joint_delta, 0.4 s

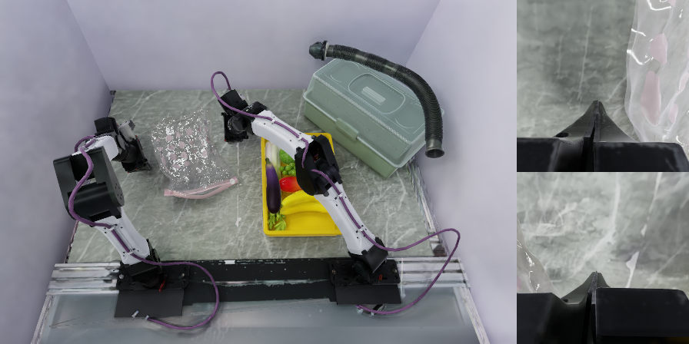R joints 41 147 134 -43 5 32, 457 95 49, 48 31 -82, 19 -95 -24, 0. L joints 19 103 62 -26 19 -4, 360 368 33, 46 -18 -87, 26 -91 33, 0. Camera -206 22 942, 51 -2 -86, -2 -100 1

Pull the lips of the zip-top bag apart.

R520492489538470507500 L498509503523492481501
